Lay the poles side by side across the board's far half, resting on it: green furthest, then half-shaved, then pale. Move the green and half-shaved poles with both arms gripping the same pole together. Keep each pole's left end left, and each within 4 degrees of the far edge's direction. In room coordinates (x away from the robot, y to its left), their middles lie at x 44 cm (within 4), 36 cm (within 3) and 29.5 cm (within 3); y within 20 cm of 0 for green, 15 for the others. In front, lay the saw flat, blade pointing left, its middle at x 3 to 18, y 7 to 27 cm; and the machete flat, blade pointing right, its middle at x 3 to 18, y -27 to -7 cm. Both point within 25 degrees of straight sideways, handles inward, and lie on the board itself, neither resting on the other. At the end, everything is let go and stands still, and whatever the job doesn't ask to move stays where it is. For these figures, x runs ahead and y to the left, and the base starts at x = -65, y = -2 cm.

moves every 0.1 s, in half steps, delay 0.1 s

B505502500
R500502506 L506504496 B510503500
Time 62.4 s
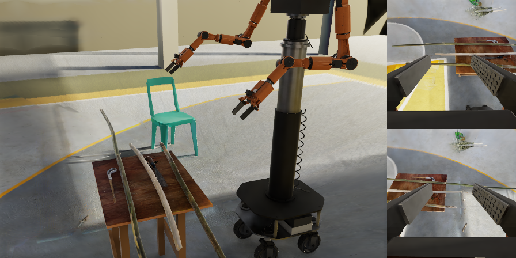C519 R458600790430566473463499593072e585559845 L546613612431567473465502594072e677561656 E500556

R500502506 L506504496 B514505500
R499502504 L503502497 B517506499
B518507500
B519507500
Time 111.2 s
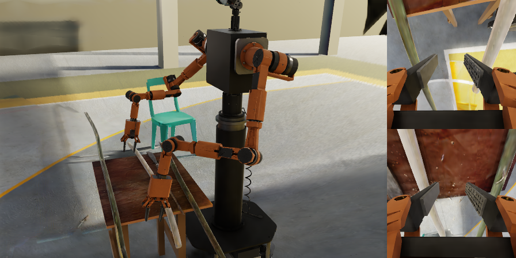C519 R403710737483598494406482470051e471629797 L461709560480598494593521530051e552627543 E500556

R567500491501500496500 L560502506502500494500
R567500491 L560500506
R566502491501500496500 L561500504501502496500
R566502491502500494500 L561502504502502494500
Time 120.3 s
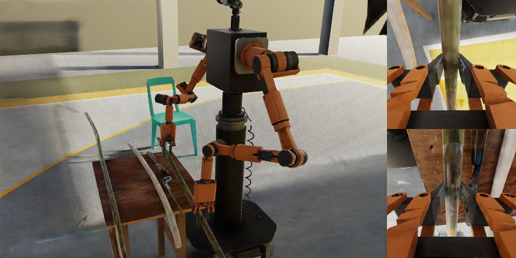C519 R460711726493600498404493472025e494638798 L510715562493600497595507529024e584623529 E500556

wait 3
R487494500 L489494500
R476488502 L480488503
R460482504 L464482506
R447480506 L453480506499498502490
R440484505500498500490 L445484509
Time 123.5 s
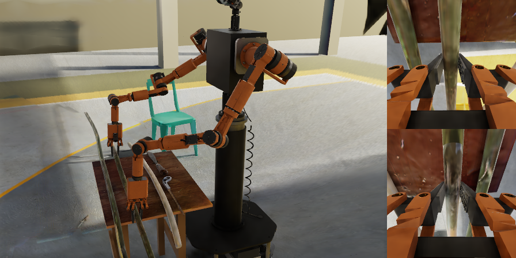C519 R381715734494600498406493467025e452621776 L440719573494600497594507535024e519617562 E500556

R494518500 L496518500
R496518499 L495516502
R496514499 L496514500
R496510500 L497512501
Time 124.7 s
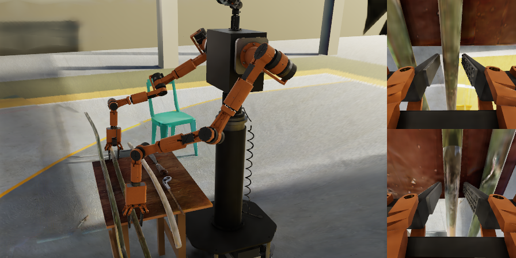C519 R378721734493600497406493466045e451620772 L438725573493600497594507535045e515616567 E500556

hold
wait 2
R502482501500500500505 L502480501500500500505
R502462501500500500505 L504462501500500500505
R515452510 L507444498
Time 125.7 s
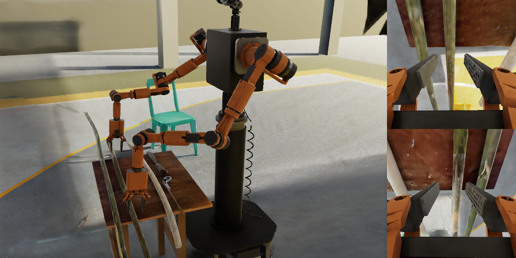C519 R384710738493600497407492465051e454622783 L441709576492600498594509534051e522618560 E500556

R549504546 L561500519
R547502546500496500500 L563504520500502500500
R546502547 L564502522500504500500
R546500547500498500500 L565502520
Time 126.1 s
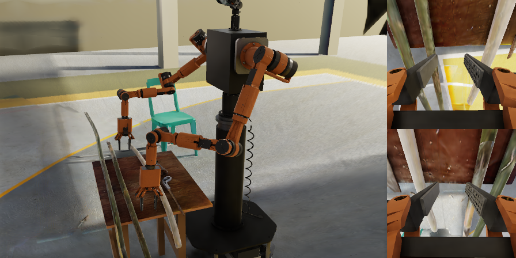C519 R394710747493600496408492462051e462624795 L454709581491600498594509532051e533625556 E500556

R545500545500496500500 L559502520499504497500e550532508
R528502528 L536502512e533524515
R521498523 L531500509
R527492525501498498500 L534494513500502500500
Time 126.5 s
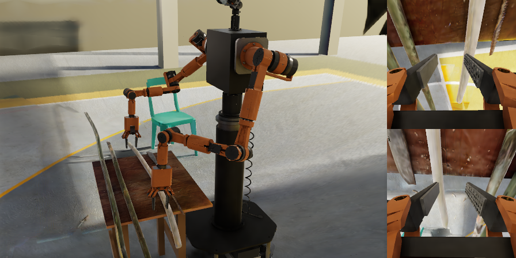C519 R402710755494600496409493460051e469624805 L464709584493600497595508530051e541630556 E500556

R523492524 L533492510
R517496517 L525498507
R520486520 L526486510500502500500e527514508
R528476528500498500500 L536476512e533516508
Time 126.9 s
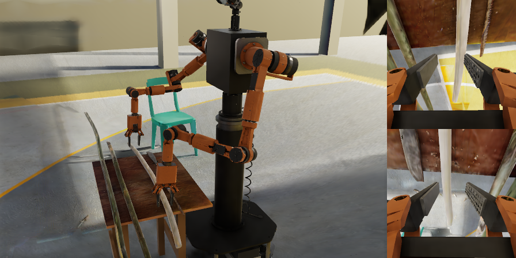C519 R407708759494600496409493459051e472624810 L470707587492600498596508528051e545632556 E500556

R516484519 L524486509
R504496506 L507498503
hold
hold
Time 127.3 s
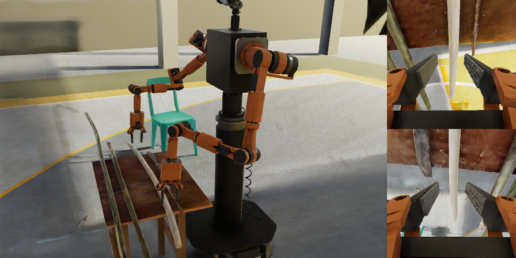C519 R409706763494600497409493458051e474622814 L474705588492600498596508528051e549634557 E500556

hold
R498514499 L500512500
R494526498 L502526501
R494540498501498503500 L506540502502498501500
R493550495 L506550502
R495554496 L503556503
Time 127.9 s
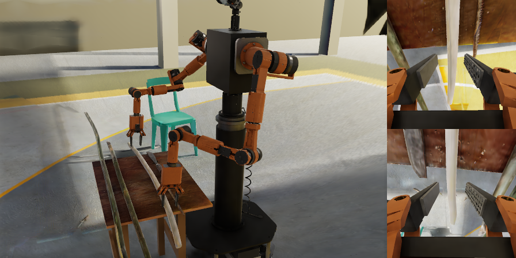C519 R408712762493600497410492458051e475624812 L475711588492600498595508529051e551635558 E500556

R495556496 L500556500e512512524
R497550497 L498548499e508512524
R497544497 L497544501
R499524497 L499524502
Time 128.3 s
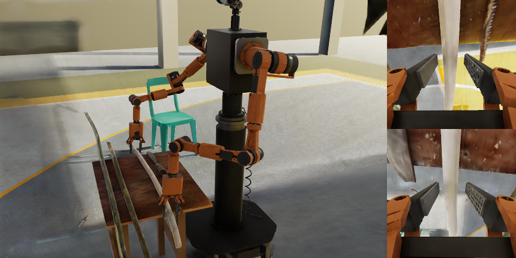C519 R407723762493600497410492458051e475626808 L475723587492600498595508529051e553637561 E500556

R500512500 L500512500
R500516500 L498514499
R500512500 L498512499
R498508499 L497508501
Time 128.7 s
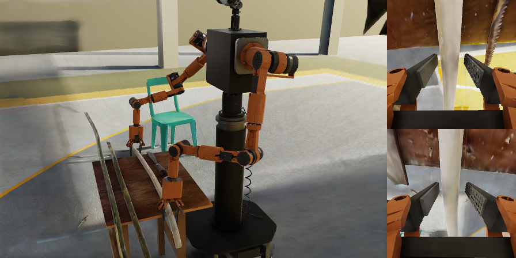C519 R406727761493600497410492458051e475627806 L475727587493600498595508529051e553637562 E500556

R498504499500498500460 L499502502499500502460
R500500500500498500460 L500500500499500502460
R500500500500500500460 L500500500500500500460
R500500500500500500478 L500500500500500500475
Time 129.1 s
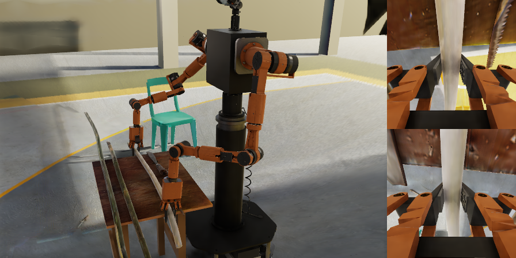C519 R407728762493600497410492457023e475628806 L474728587492600498595509529026e553638562 E500556

R500498500500500500478 L500500500500500500475
R502498501500500500477 L500500500500500500475
R498492499 L496492499
R493486497 L493484497
R487476495 L487474495
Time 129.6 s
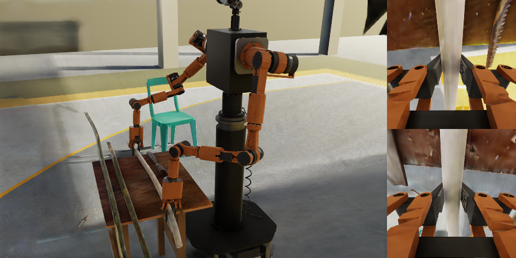C519 R407728761493600497410493457024e475628806 L475727587492600498595508529026e553637562 E500556

R483466494 L483468494
R489478494 L489480496
R496494499 L496494499
hold
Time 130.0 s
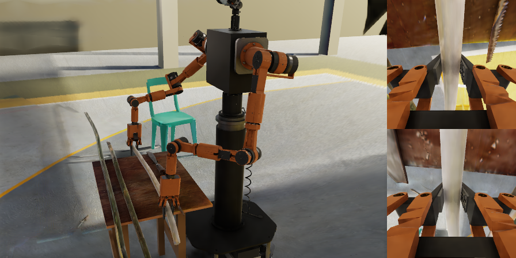C519 R405724760493600497410493457024e473627805 L472723586492600497595508529026e551636561 E500556

hold
R491498496 L489500496
R480496490 L478498492
R465498485 L461498485
R455500483 L449500481
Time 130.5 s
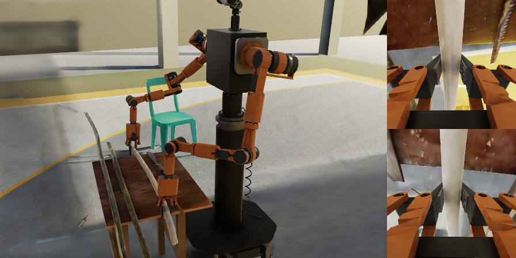C519 R402723760494600497410493458024e471626803 L469723585492600498596508528026e548635561 E500556

R454502480 L449500483
R461504483 L458504486
R469502486 L466504489
R482502491 L479500492
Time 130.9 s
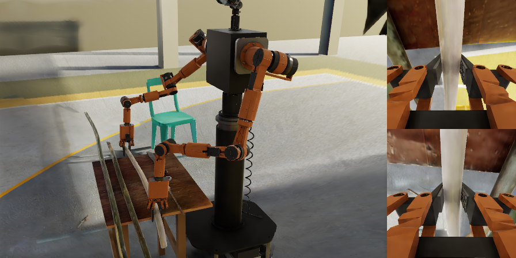C519 R393724756493600497410493458024e464625796 L459724582492600498596508528026e540632562 E500556

R487508495 L485504494
R489512496 L487512495
R489510496 L487510495
R491508496 L488508498
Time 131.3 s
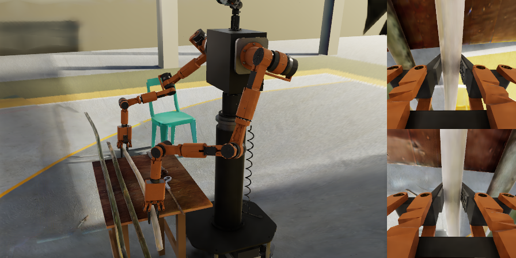C519 R390726755493600497410493458024e462625793 L456725580492600498596508528026e537631563 E500556

R493506497 L490506498
R494504498 L493506497
R494506498 L493506495
R493506495500500500490 L493504497
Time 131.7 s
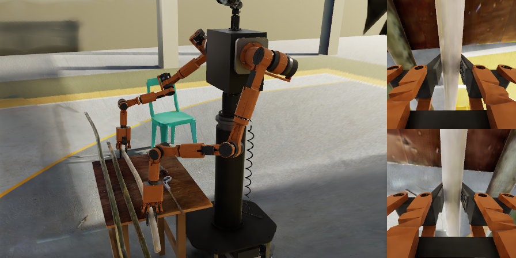C519 R388728755493600497409493458024e461625791 L454727580492600498596508528026e535630564 E500556

R495502496 L496502499
R498500499500500500526 L498502499500500500524
R500502500500500500526 L500502500500500500524
R500500500500500500523 L500500500500500500521
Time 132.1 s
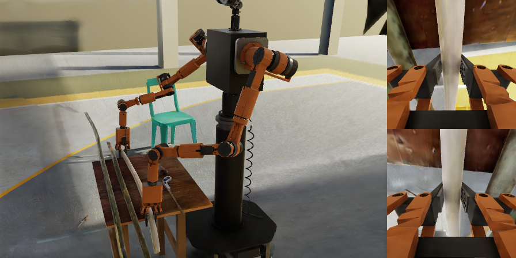C519 R387728754493600497409493458033e460625789 L454728579492600498596508528035e534629564 E500556

R500500500500500500506 L500500500500500500506
hold
hold
R500482500 L500482500
R502466501 L502466501
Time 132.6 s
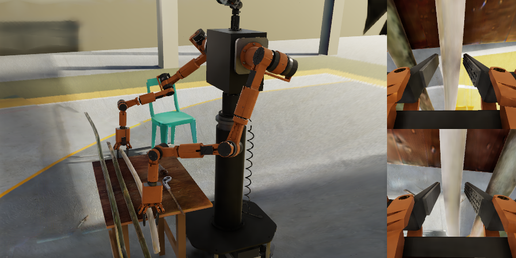C519 R388728754493600497410493458047e460625790 L453727580492600498596508528047e534629564 E500556

R506444500 L504446500
R506426507 L506426500
R502422518 L513422488
R498420527 L517420479
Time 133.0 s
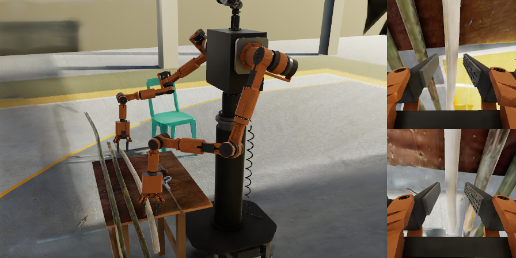C519 R388715754494600497410493457047e460623795 L454714580491600498596509528047e536629560 E500556

R491426546 L525430462
R486436561 L530436449
R490464537 L519466467
R498492510 L504494491
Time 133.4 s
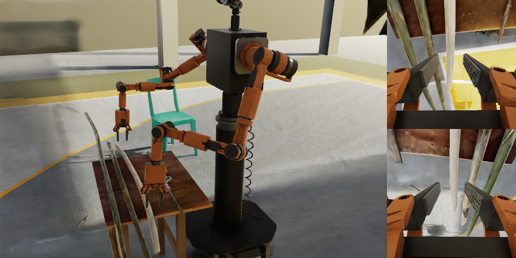C519 R387701764493600497410493458047e460618803 L459700572491600497595509529047e539627552 E500556

hold
hold
hold
hold
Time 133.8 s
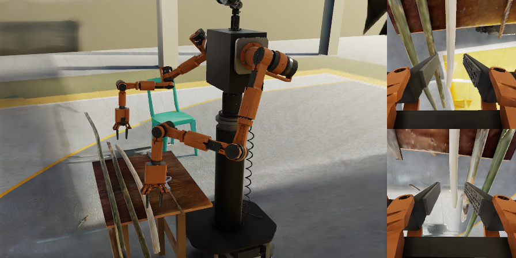C519 R386700765493600497409493458047e460618804 L459699570492600497595509529047e539627551 E500556

hold
hold
hold
hold
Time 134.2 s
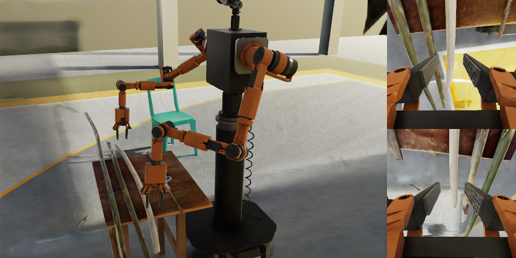C519 R386700765493600497409493458047e460618804 L459699570492600497595509529047e539627551 E500556

hold
hold
hold
hold
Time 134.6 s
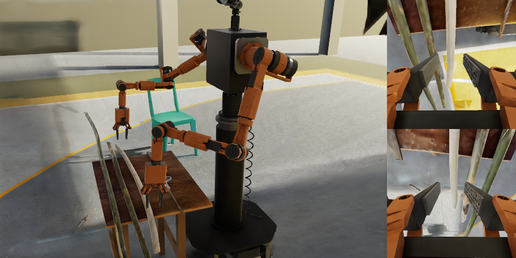C519 R386700765493600497409493458047e460618804 L459699570492600497595509529047e539627551 E500556

hold
hold
hold
hold
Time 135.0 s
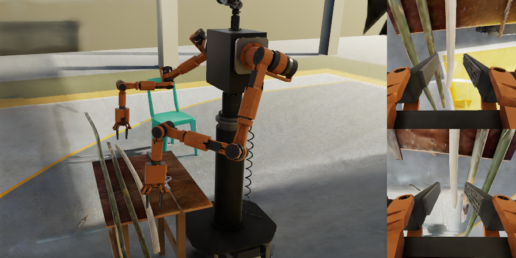C519 R386700765493600497409493458047e460618804 L459699570492600497595509529047e539627551 E500556

done
